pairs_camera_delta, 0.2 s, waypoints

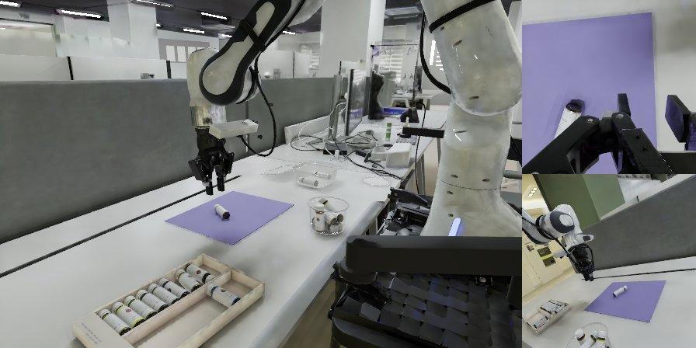R -121 39 878, 6 97 23, -65 22 -73, 37. Camera 417, 0 -96 -28

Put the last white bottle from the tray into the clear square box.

position x=+20 y=+49 z=-185 rotation rx=+2.4 ry=-1.3 rz=+2.1 grip=-1
